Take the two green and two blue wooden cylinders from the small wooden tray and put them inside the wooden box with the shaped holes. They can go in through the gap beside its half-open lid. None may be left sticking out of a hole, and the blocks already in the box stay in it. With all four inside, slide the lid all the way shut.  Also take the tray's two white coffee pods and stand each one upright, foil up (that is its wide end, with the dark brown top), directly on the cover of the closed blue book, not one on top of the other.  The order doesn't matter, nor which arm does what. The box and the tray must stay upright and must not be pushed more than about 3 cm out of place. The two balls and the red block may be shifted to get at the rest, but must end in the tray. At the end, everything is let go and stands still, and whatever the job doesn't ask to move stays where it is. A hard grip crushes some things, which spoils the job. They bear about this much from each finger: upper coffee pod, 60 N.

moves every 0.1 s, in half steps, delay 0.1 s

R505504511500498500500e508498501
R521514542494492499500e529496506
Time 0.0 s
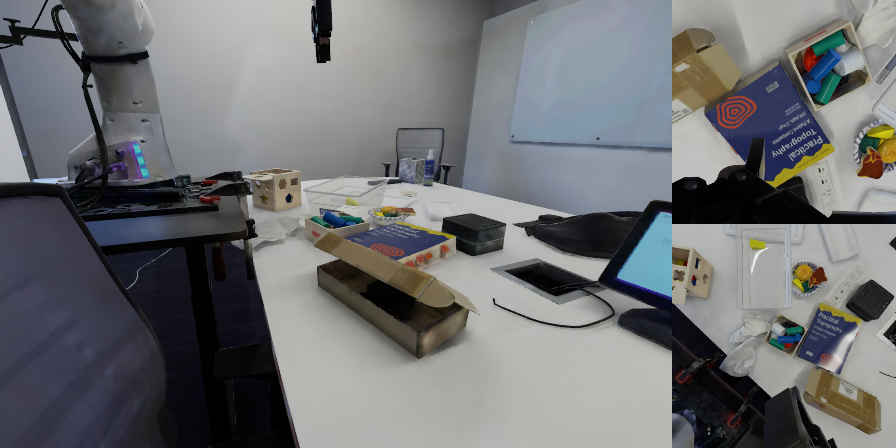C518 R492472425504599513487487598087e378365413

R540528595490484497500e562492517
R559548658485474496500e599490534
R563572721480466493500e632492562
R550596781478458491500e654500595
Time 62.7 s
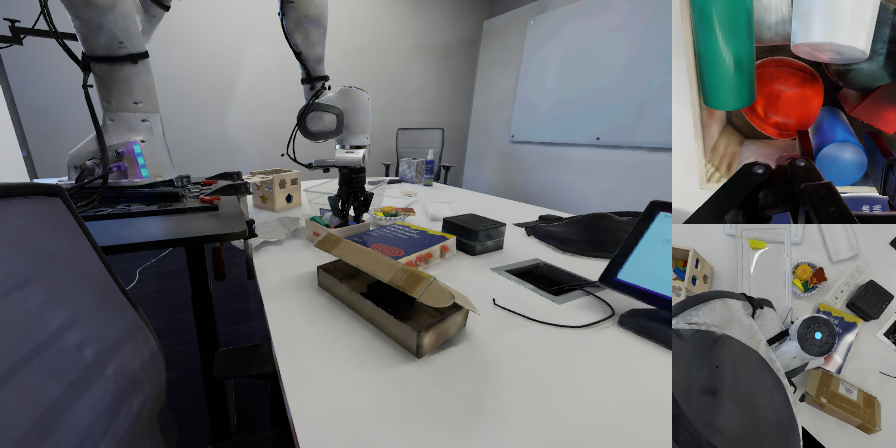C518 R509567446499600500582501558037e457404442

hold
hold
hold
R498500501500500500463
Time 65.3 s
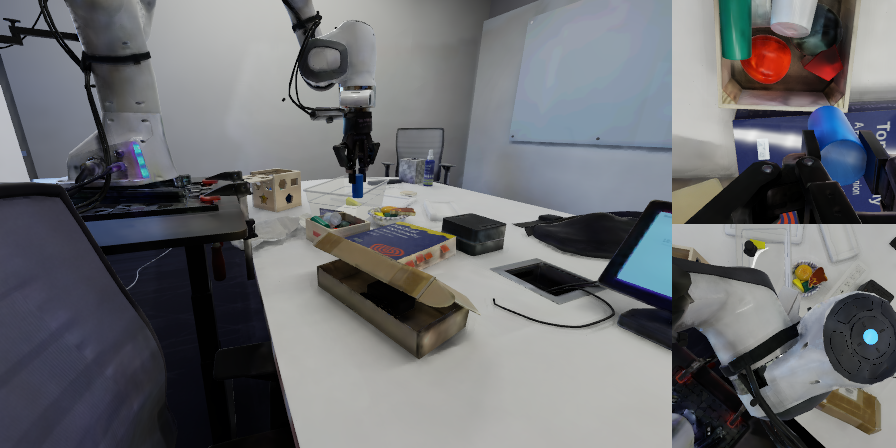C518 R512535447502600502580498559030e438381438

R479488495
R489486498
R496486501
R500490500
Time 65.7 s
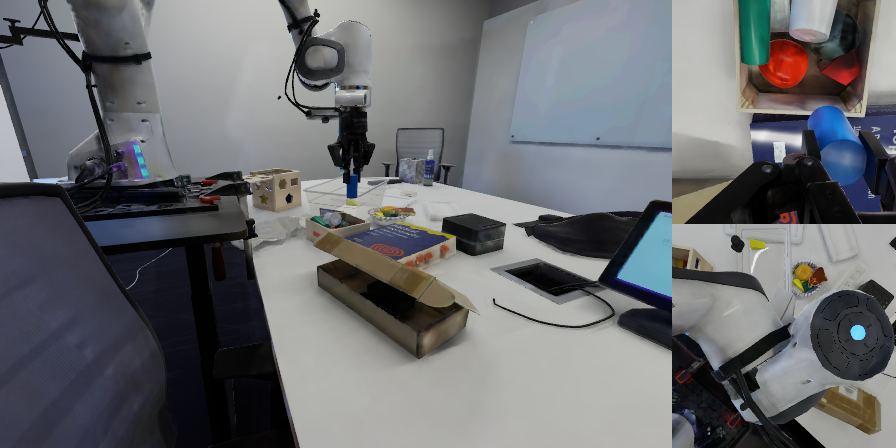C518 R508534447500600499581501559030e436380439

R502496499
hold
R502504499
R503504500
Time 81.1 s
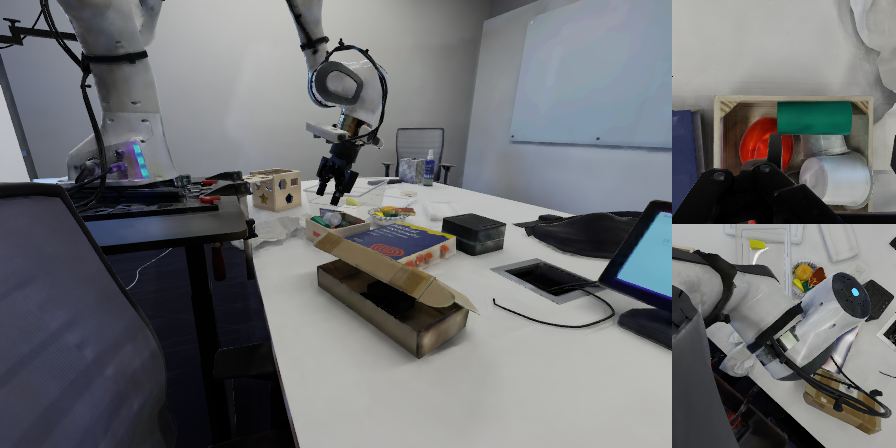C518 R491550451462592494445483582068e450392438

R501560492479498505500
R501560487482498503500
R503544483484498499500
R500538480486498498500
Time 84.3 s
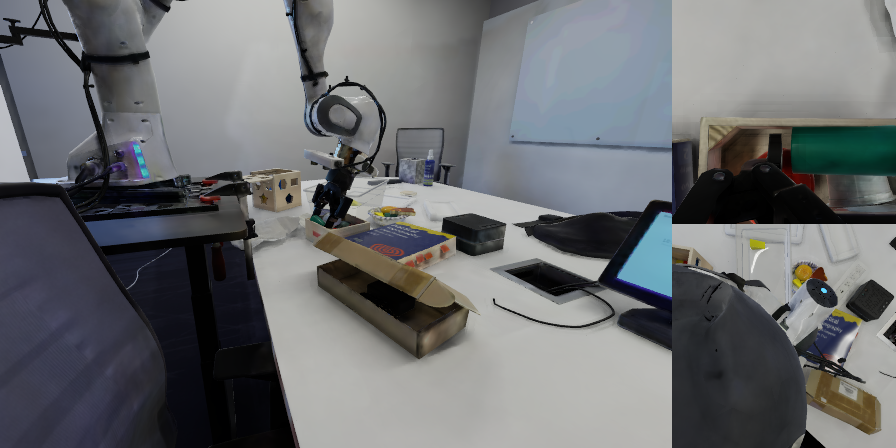C518 R487566448460590484444490582068e457404444

hold
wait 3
R500500500500500500460
R500500500500500500460
R500500500500500500460
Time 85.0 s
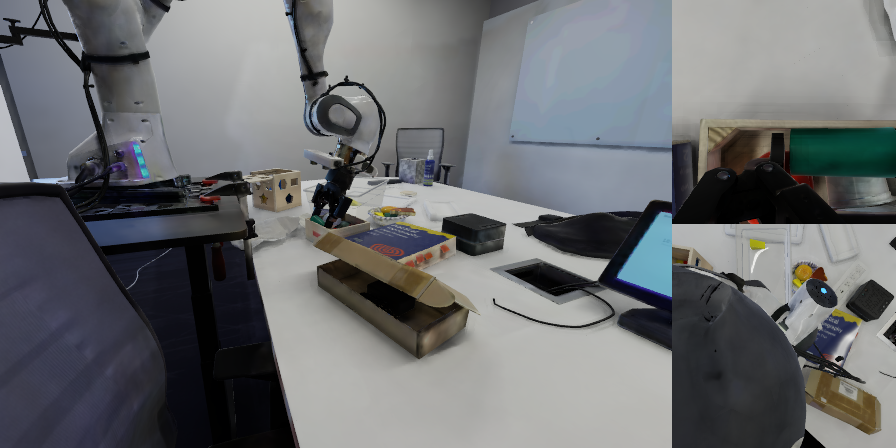C518 R487566448460590484444490582060e456403444

R500500500500500500460
R500500500500500500460
R500500500500500500460
R504490505
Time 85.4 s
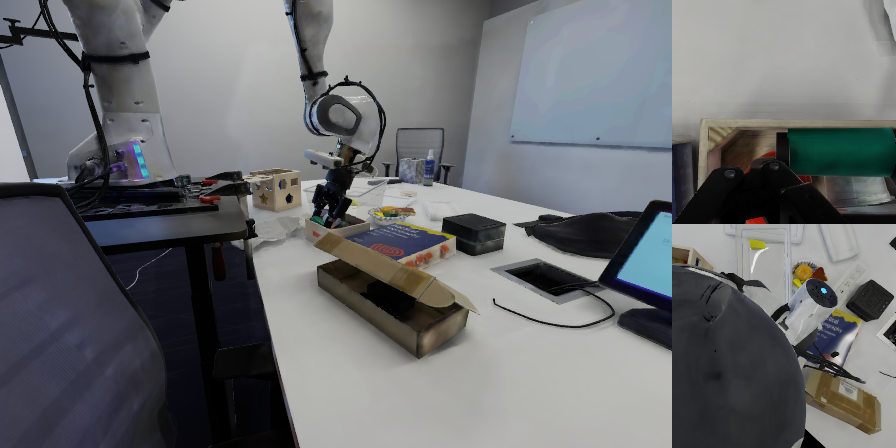C518 R487565448460590484444490582060e456403444

R508480507
R510462510
R510446510
R505426506
R499412506
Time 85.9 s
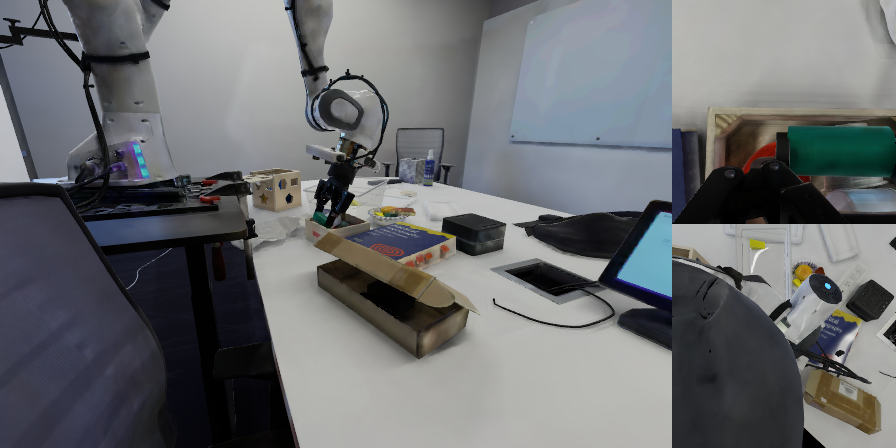C518 R489561449461591484444490582060e454400444

R488386497
R476364491
R476394491
R480430493
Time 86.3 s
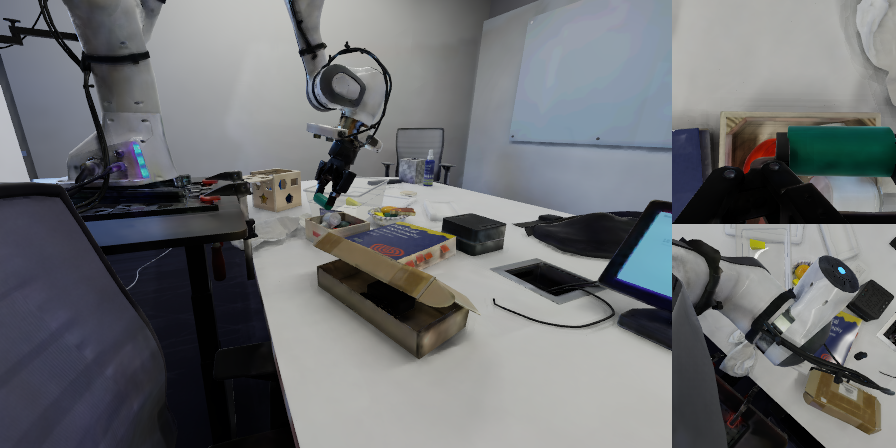C518 R489544449461591484444490583060e447391441

R484466495
R489490495
R492500496
hold
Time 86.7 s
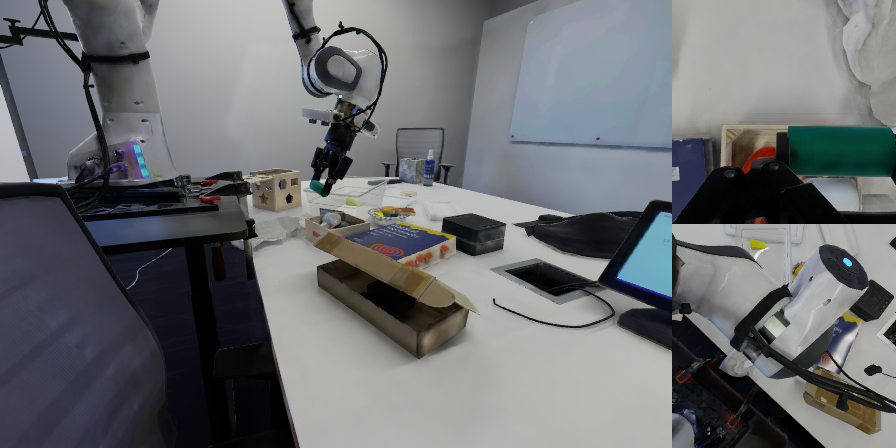C518 R486540449461590484444490583060e443386440

hold
R506500501
R506500501
R506500501
R506500501
R506500501
R506500501
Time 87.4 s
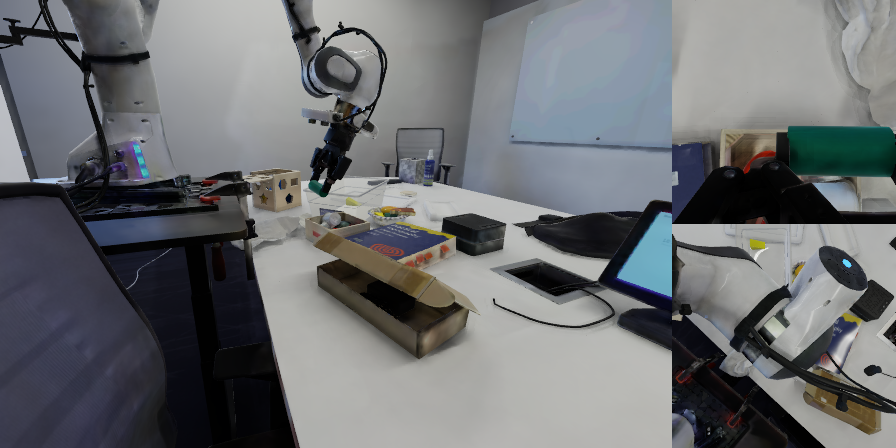C518 R486540448460590484445490583060e443386440

hold
hold
hold
hold
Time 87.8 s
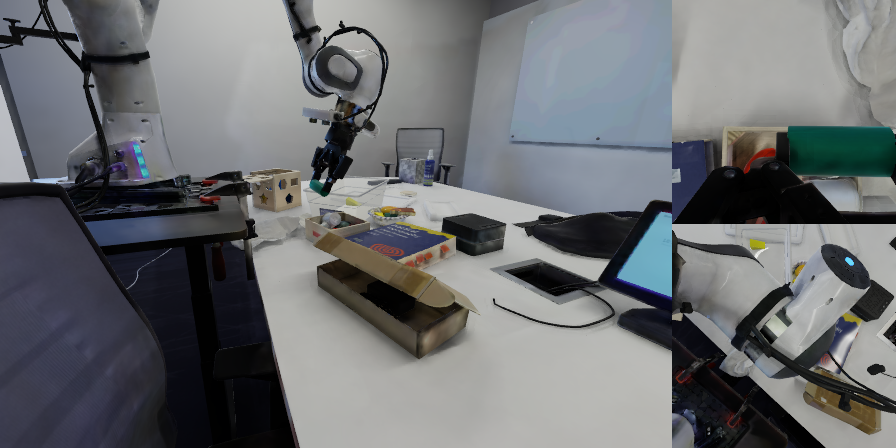C518 R487540448460590484444490582060e443386440

R500504500
R500504500
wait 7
R501500512502498499490e498500504
R502500543501496494490e493500518
R503500589499492488490e486500538
R499500644500488480490e475500561
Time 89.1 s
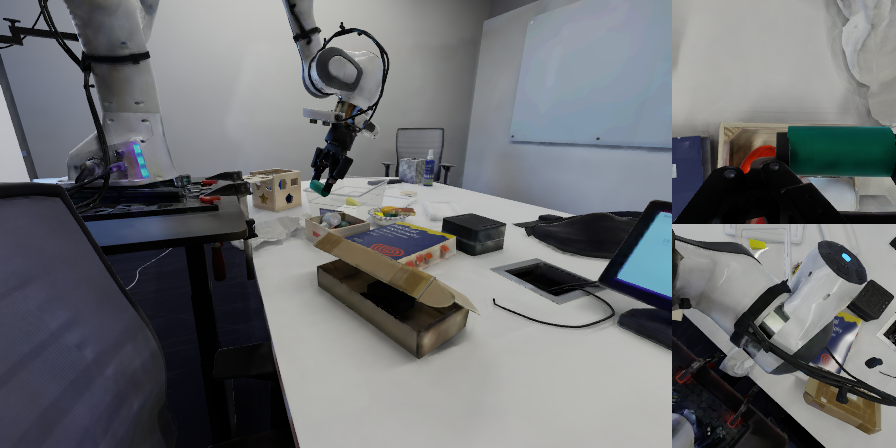C518 R487540451461590483442490581060e442386442

R488500700503486473490e462500583
R466498741505486469490e448500595
R437494769509486468490e435500600
R447496695508492477490e451500568
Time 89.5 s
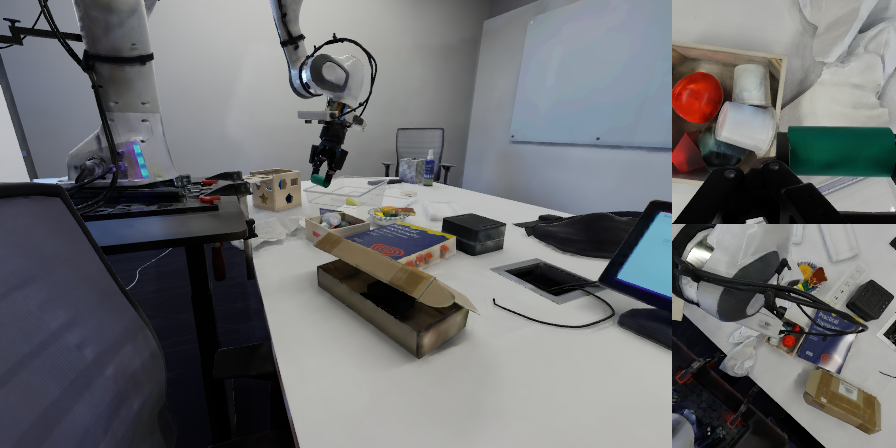C518 R485539479474594480433498574060e437386453

R426494696513492478490e446500565
R406492703518492477490e437500563
R370488729522492476490e423500567
R391490672518496484490e439500549
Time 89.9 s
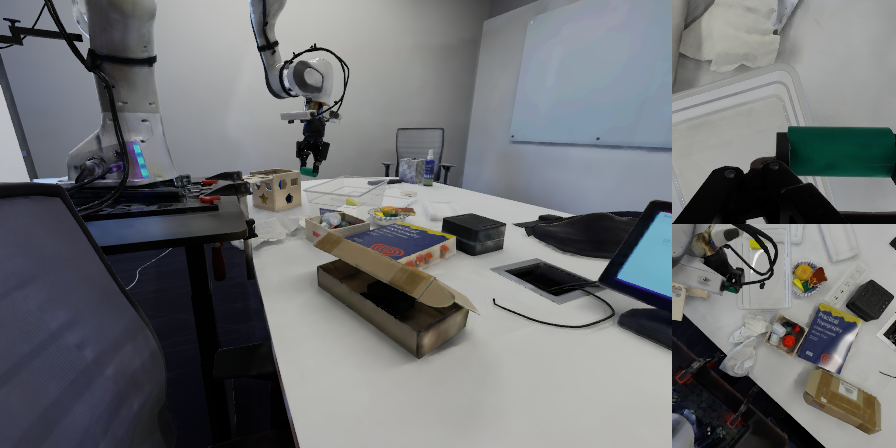C518 R470537517490598484426503567060e426386466

R373488665521496487490e434500546
R370486650522496489490e437500539
R360484645523496491490e436500535
R365486624520498493490e441500528
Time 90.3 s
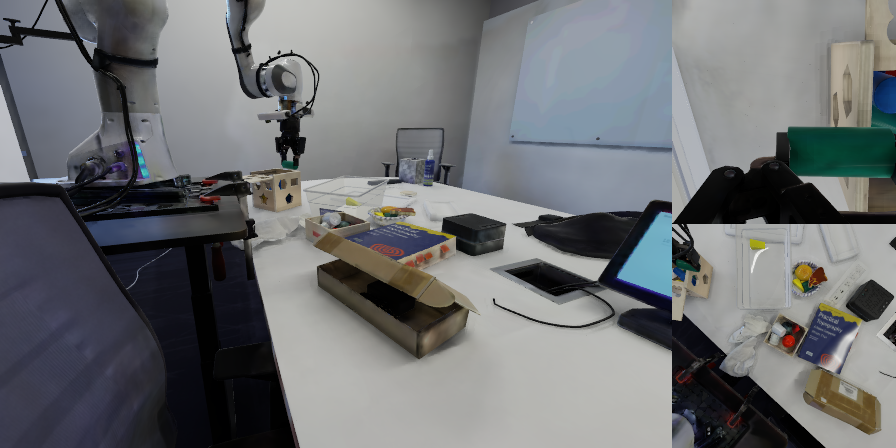C518 R452535539497600491422503562060e416386473

R399490586515500497490e459500518
R447496546510504500490e480500510
R485500521508506501490
R504502509506508501490
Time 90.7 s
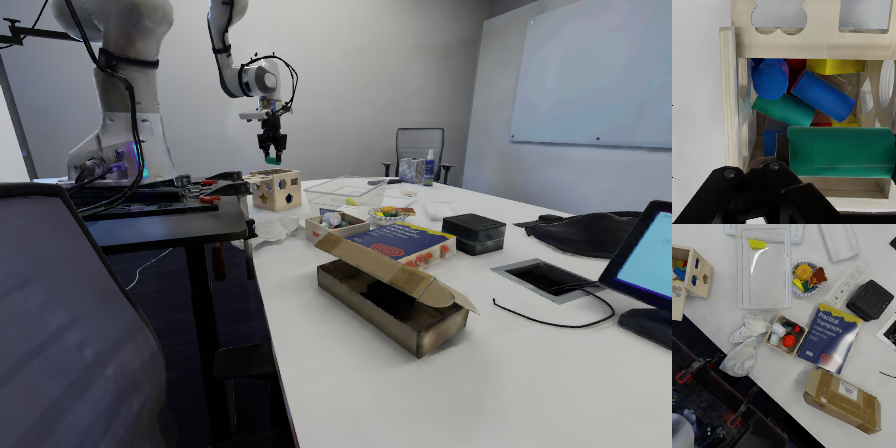C518 R436534552500600496419502559060e408385476

R505502506506508501490
R502502506506508501490
R500502507506508501490
R500502503504506502490
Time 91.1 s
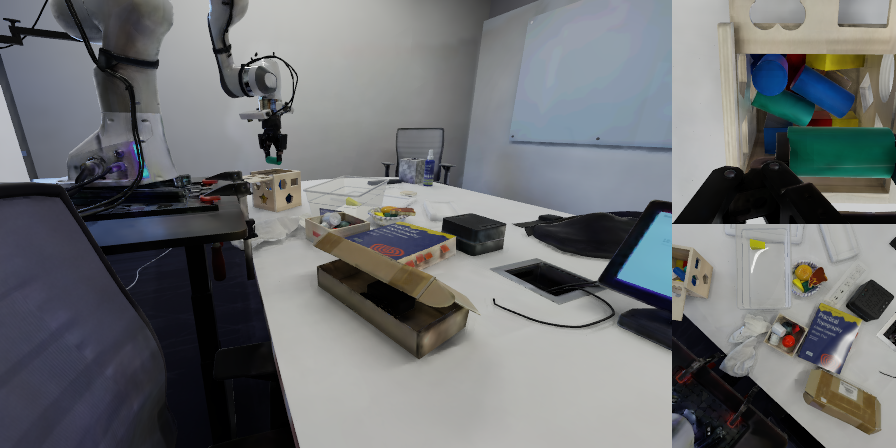C518 R437533552500600497420501560060e408386477

hold
hold
R496500498
R493500500
